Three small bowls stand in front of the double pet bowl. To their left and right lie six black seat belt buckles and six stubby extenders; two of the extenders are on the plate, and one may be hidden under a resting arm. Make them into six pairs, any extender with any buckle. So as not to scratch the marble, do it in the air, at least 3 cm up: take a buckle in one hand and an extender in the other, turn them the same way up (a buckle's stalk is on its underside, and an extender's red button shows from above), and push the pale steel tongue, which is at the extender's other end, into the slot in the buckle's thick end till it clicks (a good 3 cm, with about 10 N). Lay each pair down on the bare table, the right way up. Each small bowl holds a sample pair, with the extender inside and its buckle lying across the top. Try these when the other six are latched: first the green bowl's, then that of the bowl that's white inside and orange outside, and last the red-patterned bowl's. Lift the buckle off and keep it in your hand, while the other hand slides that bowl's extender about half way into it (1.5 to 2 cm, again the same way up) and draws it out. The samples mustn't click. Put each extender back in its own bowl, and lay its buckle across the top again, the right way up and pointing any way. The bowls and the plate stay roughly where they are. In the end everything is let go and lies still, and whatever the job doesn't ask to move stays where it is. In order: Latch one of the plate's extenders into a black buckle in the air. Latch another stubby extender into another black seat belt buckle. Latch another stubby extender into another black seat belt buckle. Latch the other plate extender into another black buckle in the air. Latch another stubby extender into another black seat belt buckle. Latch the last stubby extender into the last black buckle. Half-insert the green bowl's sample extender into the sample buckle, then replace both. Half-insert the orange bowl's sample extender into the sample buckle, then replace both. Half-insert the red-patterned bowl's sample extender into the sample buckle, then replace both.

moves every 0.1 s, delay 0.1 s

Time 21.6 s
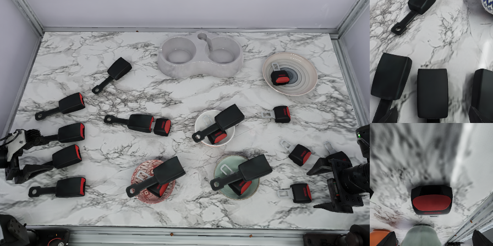C564 R579663284458591500498499400079 L404662308567569528538500408078

L499502499
hold
hold
hold
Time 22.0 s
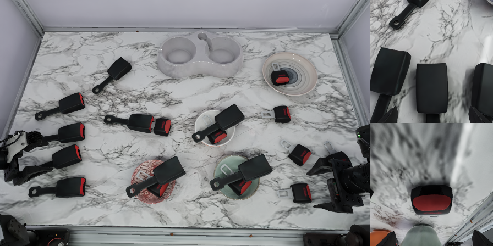C564 R579663284458591500498499400079 L404663308565571528538501407078

hold
R499509503501498498500 L502509504499499499500
R499518506502496496500 L503519508498498499500
R496527508503496496500 L507527511499497498500
R494532510505497497500 L511531513501498498500
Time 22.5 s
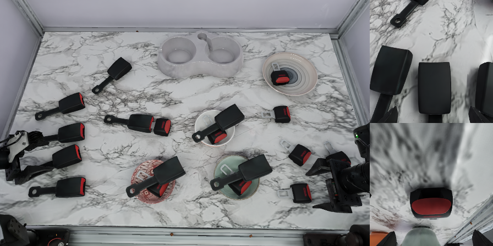C564 R579667284459591498501498400079 L404667309565571527539500408078

R493528507504499499500 L512527510501499498500
R493524505503500500500 L512522508
R496514504 L507513506501500499500
R497507503 L504506503
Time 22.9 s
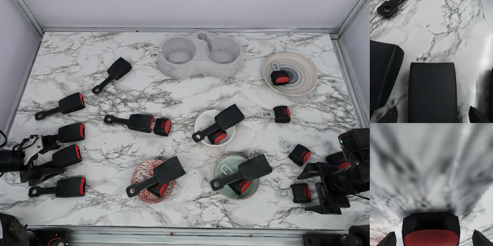C564 R577675284459591497503498400079 L408675309565571527539499408078

R498502504 L502501504501500499491
R499502503 L502500503501500499491
R499502502 L502500502500500499494
R499502501 L502500501
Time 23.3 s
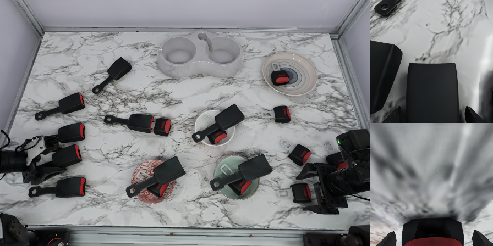C564 R577675284459591498502499400079 L408675309565571527539500408070

L503500500
L503500500
L502500500
hold
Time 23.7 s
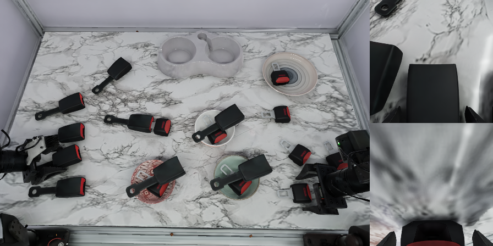C564 R577675284459591499502499400079 L408675310565571527539500408070

hold
hold
hold
hold
R500500499500500500460 L501499501501500499460
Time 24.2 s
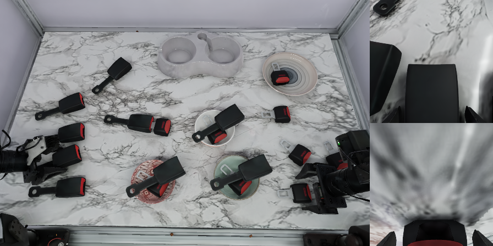C564 R577675285459591499502500400079 L408676309565571527539499408069

R500500499500500500460 L501499501501500499460
R500500499500500500460 L501499501501500499460
R500500500500500500460 L501500500500500499460
R500500500499500500460 L501499500500500499460
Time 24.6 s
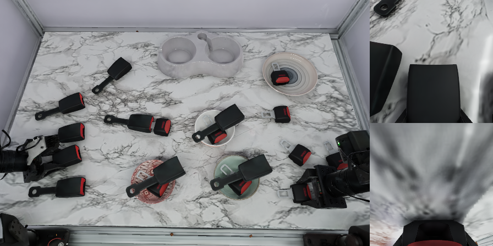C564 R577675284459591499502500400053 L408676310565571527539499408048

R500500500499500500460 L501500500500500499460
R500489500 L500487502
R499478499 L500475504502500499490
R500468497499500500490 L500465504
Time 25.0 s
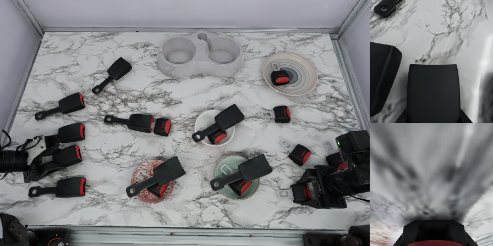C564 R577675284459591499502500400053 L408675309566571526539498408048

R500459497498500500490 L500457505502500500490
R502452498499499498490 L498456516509503506490
R504449498498499496490 L499459524515505512490
R508436509505496490490 L508459537525510520490
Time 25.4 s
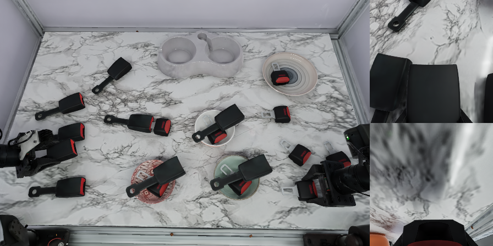C564 R577665285460592500503501400053 L408666312565571529537504407048

R511425520513494485490 L513458547533513527490
R503419552530491478490 L525455552542514528490
R495420579545489474490 L531451556548512527490
R474423588556491477490 L541439555555509520490
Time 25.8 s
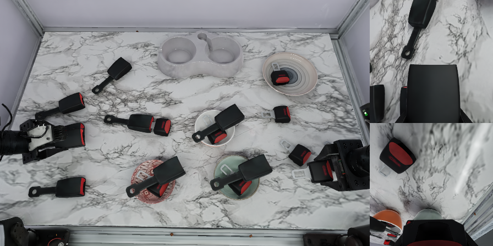C564 R577643294472595514513518403053 L417657319558573537516534407048

R459423595563495483490 L549430552559507514490
R445425581564500493490 L554423541561504504490
R436423569564504502490 L557415534562502496490
R429420548562508515490 L555415520559500487490
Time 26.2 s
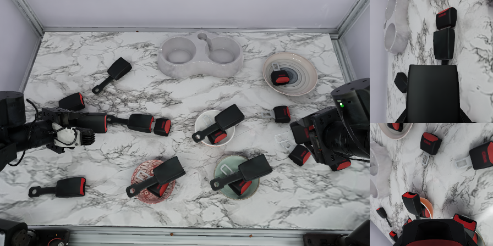C564 R560626315481578560537562431053 L439645326561555557493575435048

R426420531559511525490 L553413510556499481490
R432440510550512533490 L549415499549497476490
R437453498543512539490 L547415491544496473490
R437465494531511536490 L547417491535494473490
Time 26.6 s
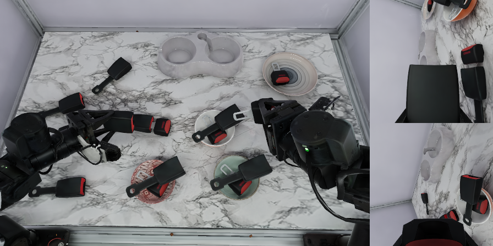C564 R535617316468540586526591467053 L459636321573527563496593464048

R432468494522510533490 L546421492527493474490
R435474499514508524490 L536434498519492479490
R443483501508506516490 L528445503514492483490
R464486505505505510490 L515456508510492487490
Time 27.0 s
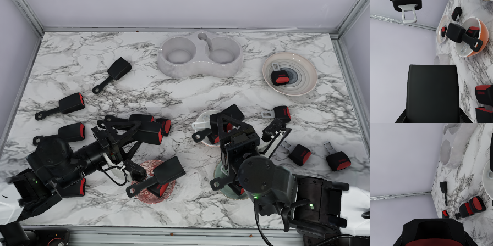C564 R513623312465527590516596478053 L475633313579516559500596474048

R478491505504504506490 L507467508508493490490
R490490505504504505490 L501466509508493489490
R495485505504504506490 L499463511508492489490
R497480505504504507490 L498462512509492488490
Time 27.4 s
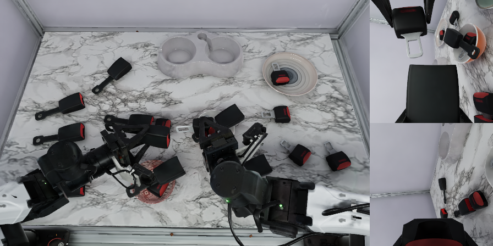C564 R509626312465527590517596478053 L477634312579517559499596473048

R497477505504504508490 L498460512509492488490
R497477505504503508490 L498460512509492488490
R497477505504503508490 L498459512509492488490
R497478505504503507490 L498460511509493488490
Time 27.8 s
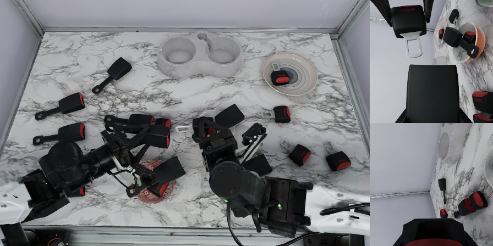C564 R509625312466526590516596478053 L477634313578517560499596473048

R498482504503502506490 L499461509509495488490
R499489502502501503490 L499466507508496490490
R500498501 L499475503506498492490
L499484501504499495490
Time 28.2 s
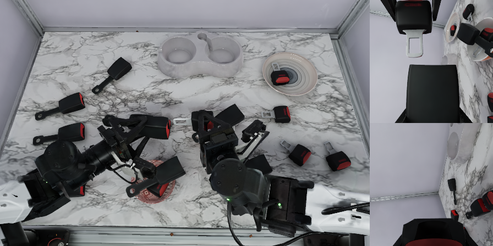C564 R508620313466521592509598481053 L477627315576508565508598479048

L500491499502500497490
R500502500 L501497499
R500502500 L501502499
R500502500 L501503499
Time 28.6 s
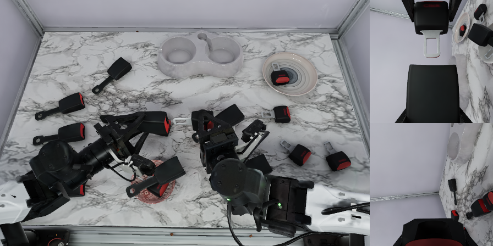C564 R508620313466521592510598481053 L477624315575504566511598482048

R500502500 L501503499
R500502500 L501503499
R500502500 L501503499
R500502500 L500503499
R500502499 L500503500
R500502500 L500503500
R500502500 L500503500
R500502500 L500503500
L500503500
L500503500
L500503500
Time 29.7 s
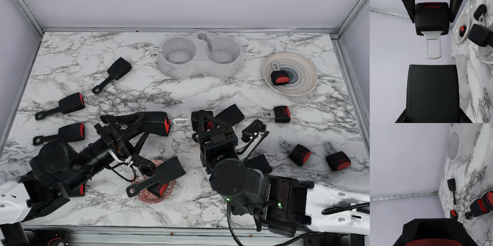C564 R508621313466521592511598481053 L477624315576504565511598482048

L500503500
L500503500
L500502500
hold
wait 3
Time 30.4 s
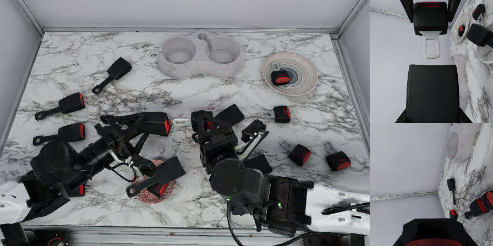C564 R508621313466521592511598481053 L477624315575504565511598481048

hold
R498500497500500502490 L502499498499501499490
R496500495499499503490 L504497495499502498490
R497499495 L504498496
R497500496 L503497497
R497499496 L502497499
R497499496 L501497499
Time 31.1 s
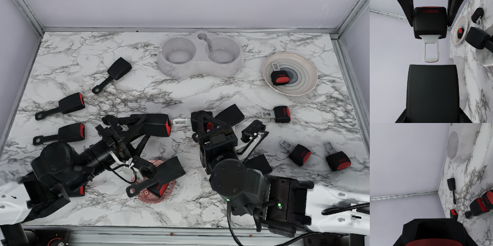C564 R507621313466521591510598481053 L478624314576505564511597480048

R497499496 L501497499
R497500496 L501497500
R498500497 L501497500
L501497500
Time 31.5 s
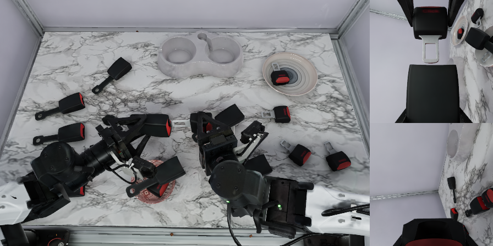C564 R507621312465521591509598481053 L478624314576505564511597480048

L501497500
L500498500
hold
hold
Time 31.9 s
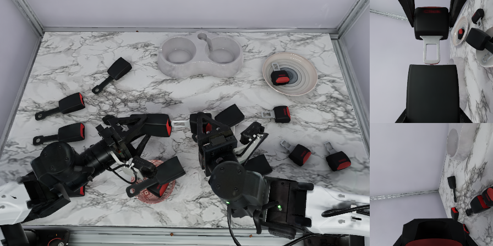C564 R507621312465521591508598480053 L478624314577504564512597480048

hold
R499500499501500498490 L501499499
R498500498501499498490 L502500498498501499490
R497500496501498497490 L504500496
R496500495501498497490 L504500495498502499490
R496500495501498497490 L505500494
R496500495501498497490 L504501494499502500490
